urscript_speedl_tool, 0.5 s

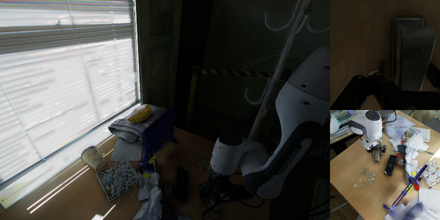R 224 681 379, 1 100 0, -98 0 -19, 63. Camera 697, 2 53 84, 100 -4 0

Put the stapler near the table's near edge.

speedl(in_tool([0.001, 0.001, 0.000, 0.00, 0.00, 0.00]), a=5)
rq_move(84)
